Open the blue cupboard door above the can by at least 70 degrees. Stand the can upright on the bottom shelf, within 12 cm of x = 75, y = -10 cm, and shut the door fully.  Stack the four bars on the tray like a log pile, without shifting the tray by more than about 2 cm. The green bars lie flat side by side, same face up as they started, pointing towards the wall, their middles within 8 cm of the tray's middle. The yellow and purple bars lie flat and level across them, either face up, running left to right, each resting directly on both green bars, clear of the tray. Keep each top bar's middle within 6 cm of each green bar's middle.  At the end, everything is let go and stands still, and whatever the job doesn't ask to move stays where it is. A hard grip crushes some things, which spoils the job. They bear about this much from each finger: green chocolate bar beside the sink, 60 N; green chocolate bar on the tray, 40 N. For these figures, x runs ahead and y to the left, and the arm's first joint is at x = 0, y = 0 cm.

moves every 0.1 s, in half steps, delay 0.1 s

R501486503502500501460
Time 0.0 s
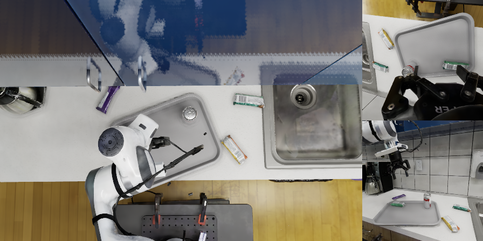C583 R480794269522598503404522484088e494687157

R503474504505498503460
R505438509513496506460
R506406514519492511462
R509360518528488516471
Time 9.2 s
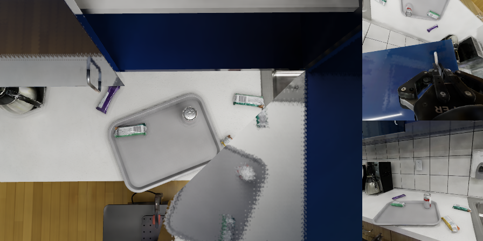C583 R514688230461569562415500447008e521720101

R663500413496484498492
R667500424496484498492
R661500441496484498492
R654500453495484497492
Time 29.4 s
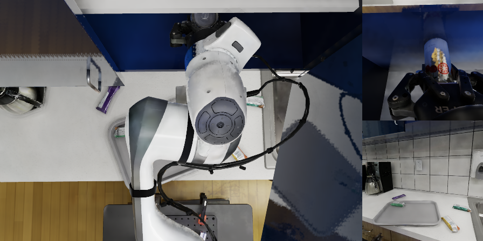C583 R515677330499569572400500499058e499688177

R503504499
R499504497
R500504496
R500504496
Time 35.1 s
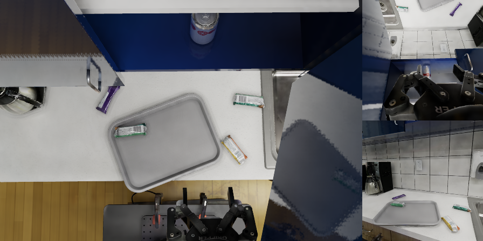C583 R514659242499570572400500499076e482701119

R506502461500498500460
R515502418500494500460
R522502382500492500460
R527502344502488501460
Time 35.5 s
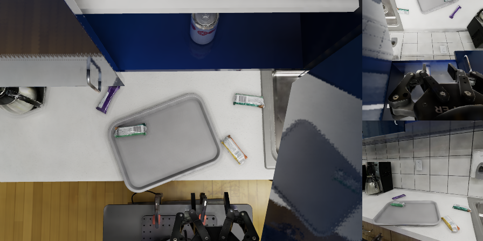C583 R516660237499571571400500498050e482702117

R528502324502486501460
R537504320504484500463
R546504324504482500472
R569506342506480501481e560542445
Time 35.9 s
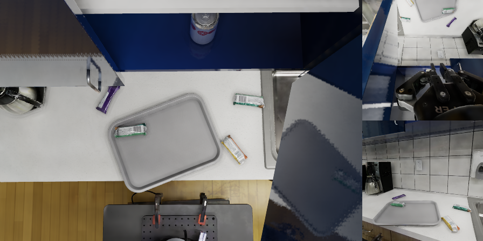C583 R522660211495571570400500493014e484708109

R589504359508478502490e577532456
R619504394512474503500
R641502422516472503500
R653502470516470503500
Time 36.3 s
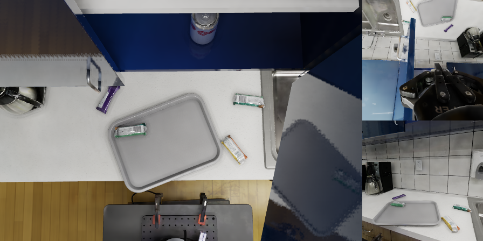C583 R536661189488568573401500484000e494713103

R655500507514468503500
R628500556503466499500
R605500594495464497500
R568498620486466493500
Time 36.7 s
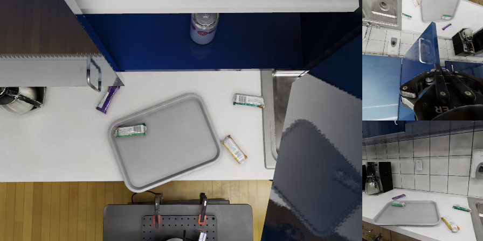C583 R558663188475562574405499468000e511712105

R543496630483468489500
R498494604485480490500
R463492571491490491500
R435492537496500494500
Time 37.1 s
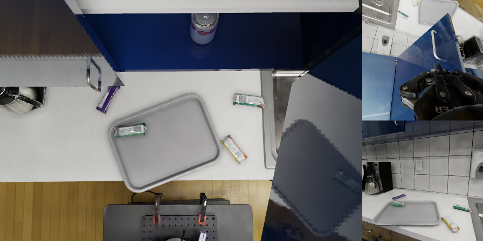C583 R563664206465568565411499454000e523705117

R419492516500506496500
R389498521502514501500
R363502538505518504500e423528435
R335508559505518507500e419532434
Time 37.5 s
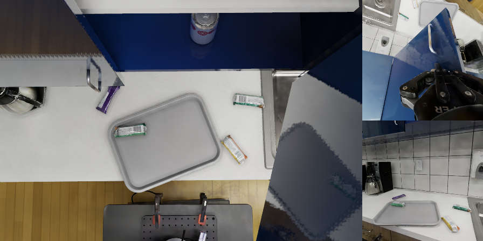C583 R552662209471572563410502456000e517703117

R321512575505518507500
R321516588506520510500
R325518597506520510500
R336518607506522510500
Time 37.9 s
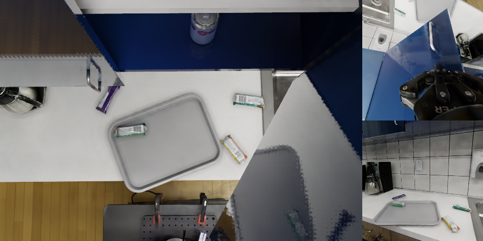C583 R528660220477572566407503464000e507705112

R346518614505522509500
R361518624505522509500
R372516633505522509500
R385512648503522508500
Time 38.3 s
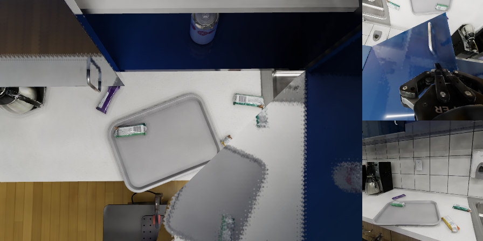C583 R505661236483571568404503473000e498703113

R396510658503524508500
R408508669503524508500
R416504675503524508500
R433500679503522508500
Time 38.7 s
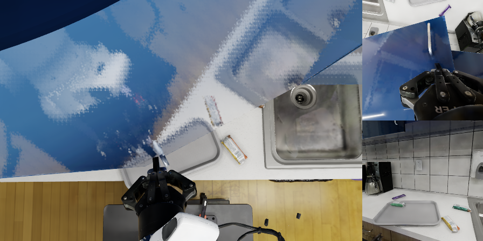C583 R489663257490570570402503482000e492698122

R443492679504522506500e483448630
R461488666502522505500
R471486651503520504500
R483482621505516504500
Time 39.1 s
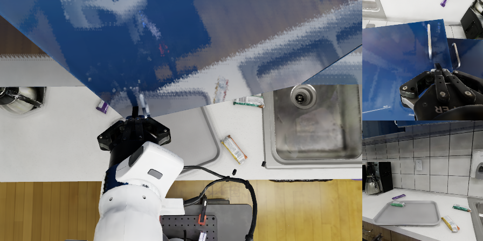C583 R480665281495571570400502491000e490691137

R489480595505514504500
R493480568505512504500
R493480550505510504500
R493482541505508504500
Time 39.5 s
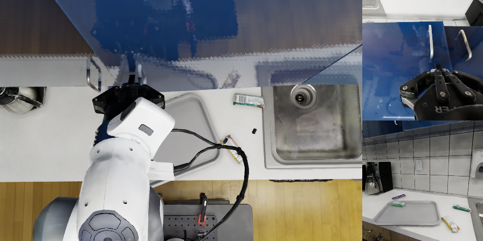C583 R479665295498571570400502496000e490688150

R493484537505506503500
R494488526505506503500
R495490520505506503500
R494490513505506503500
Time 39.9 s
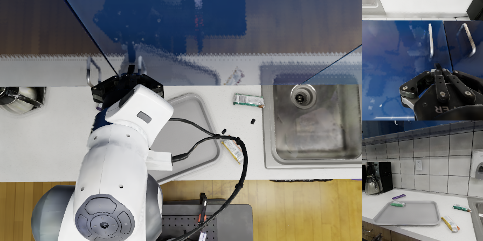C583 R479664299499571571400501497000e490687154

R496490509505504503500
R495490506505504503500
R495490506505504503500
R495492506
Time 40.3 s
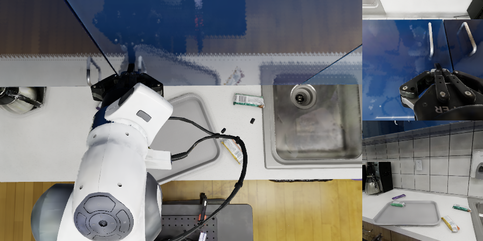C583 R479664299499571571400501498000e490687154

R496492507
R496494507
R497496505
R499498506
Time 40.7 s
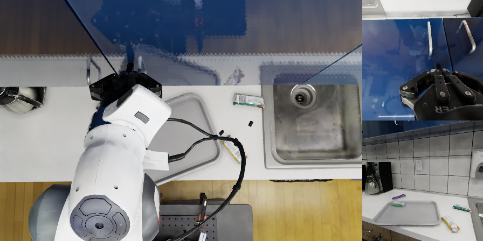C583 R478663299500570571400500499000e490687154

R499498506
R499500506
R499500506
R499500506
R499500506
R499500506
R499500506
R499500506
R499506484500500500540
R500512460497500501540
R498538417495504502540
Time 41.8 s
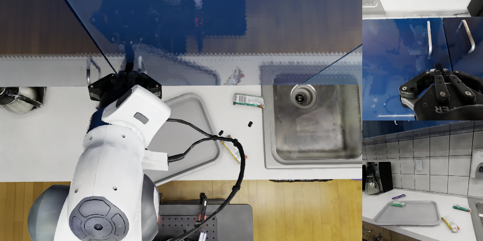C583 R478662299500569572400500499007e489687153

R499568375487508503540
R495620364480518508540
R492662362474528512532
R488698392471538515524
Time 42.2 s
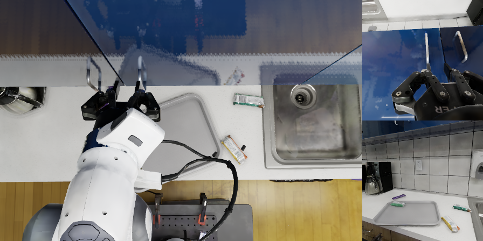C583 R477668289503571570400499505041e487689145

R485718421468544515515
R487726445468548515506
R492722458470550516500
R493714463470550516500
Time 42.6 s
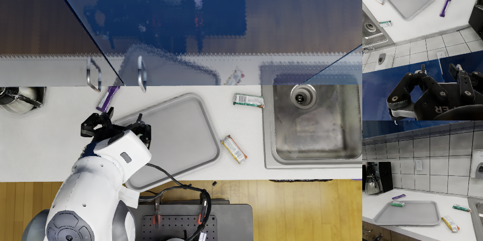C583 R472696281510581558403494525061e481693135

R493708465472550517500
R490702466474550516500
R489700468474550516500
R487698471476550517500e485498517
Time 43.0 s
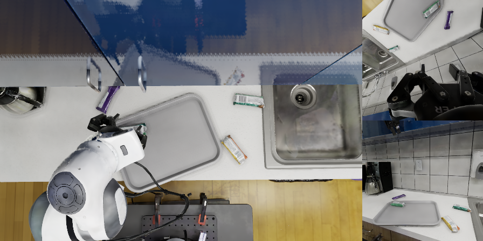C583 R469726279517589543413493549060e477694135

R486698478475550519500e491492531
R484700483474550521500
R484700488474548521500
R482700491474548521500
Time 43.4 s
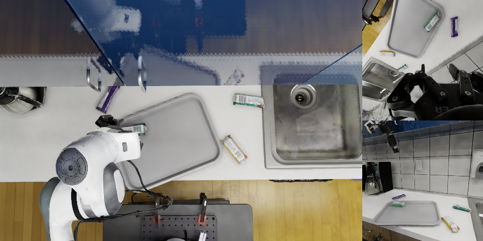C583 R466754278518594529428493569060e474693141

R480700495476548522500
R481698497476550522500
R479698501478550523500
R479698506478548523500
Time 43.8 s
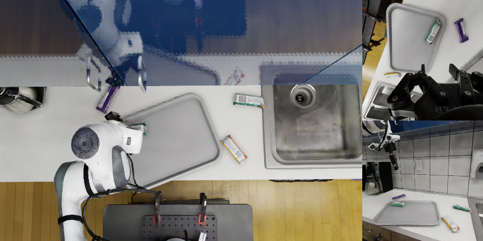C583 R463782280515598517447494585060e476690155

R480698508479548521500
R480700513479546521500
R476704517480546523500
R472700515481540524500
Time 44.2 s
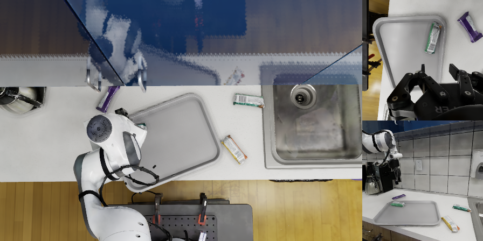C583 R462808284511599509469494595060e487689177

R470698512481536524500
R477668502482524518500
R482638491484514510500
R489588486488506501500
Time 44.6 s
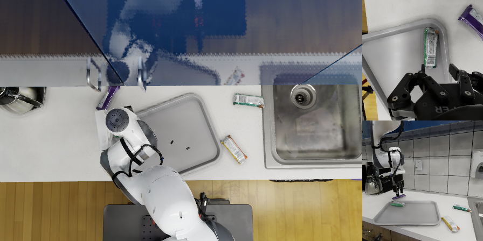C583 R459833288499600505485495599060e507697202

R498548486491502496500
R503524484493500492500
R511512483494500490500e476496499
R514512480494500490500e475494497
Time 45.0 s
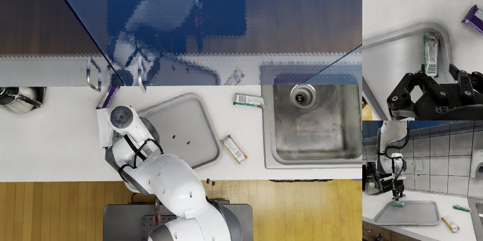C583 R456840289495600503488497599060e510703210

R516514477494500490500
R514510476494500490500
R512504479495500493500
R512498486498500495500
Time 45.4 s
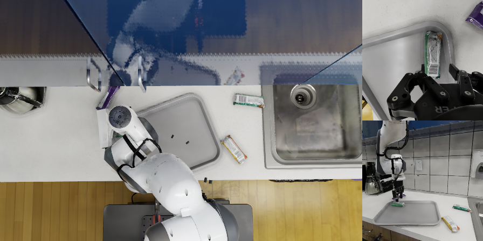C583 R456842288498600501487499599060e509703211

R509494491
R508496493
R505498494
R503502495
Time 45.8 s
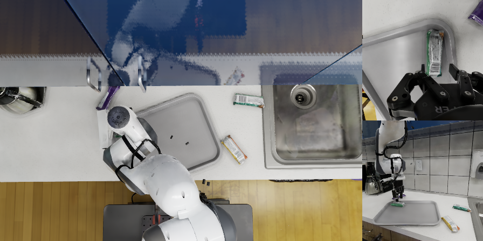C583 R458841287500600500488500599060e507702210

R500502496
hold
hold
hold
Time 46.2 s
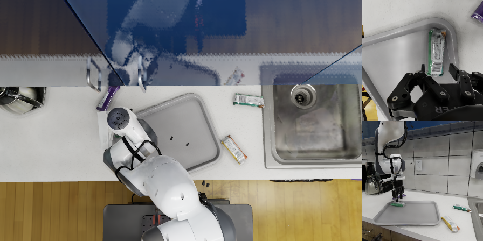C583 R458841286501600500488500599060e507702209

R498500504
R498500504
R498500504
R498500504
R498500504
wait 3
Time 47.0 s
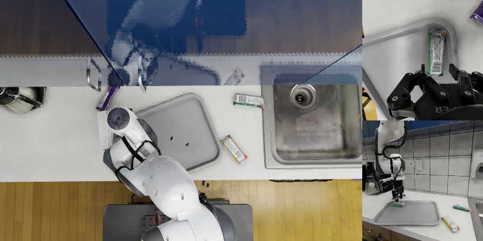C583 R458841286500600500487500599060e507702210

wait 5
R496518500497498501500
R495534502497496501500
R495548502
R496558505
R495558506
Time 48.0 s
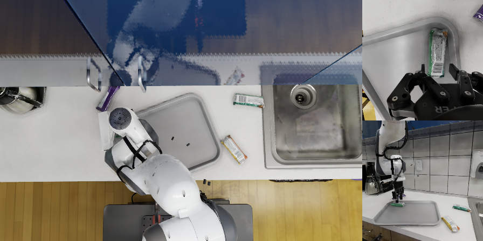C583 R458844286499600499486500599060e508703211

R493554510
R492540512
R493526514
R492514516
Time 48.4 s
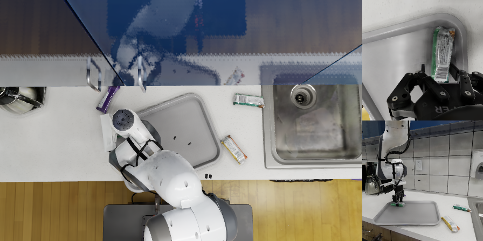C583 R458850285498600498484501599060e509706215

R494508517
R495508515
R496508513
R496510509
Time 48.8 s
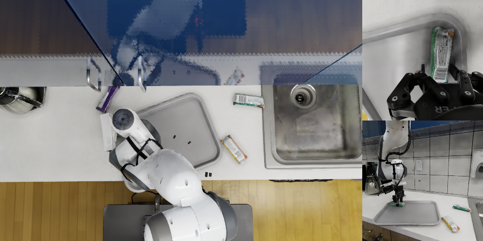C583 R458851286499600499485501599060e509707216

R496508507
R498504504
hold
hold
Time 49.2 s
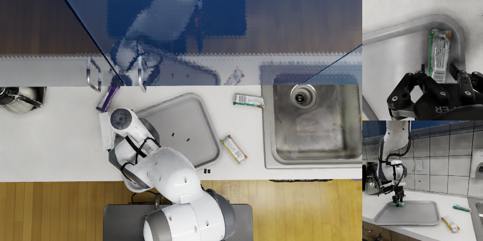C583 R457852287499600500485500599060e508708217

R504498497
R504498497
R504498497
R504498497
R503498499
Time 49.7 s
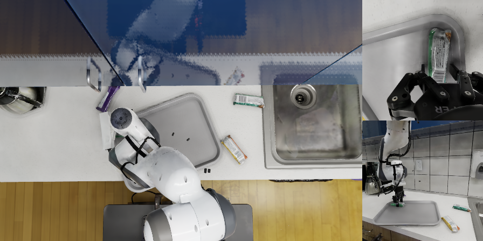C583 R457852287499600499486500599060e508708217

hold
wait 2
R501498498503498499460
R501498498503498499460
R501498498500500500460
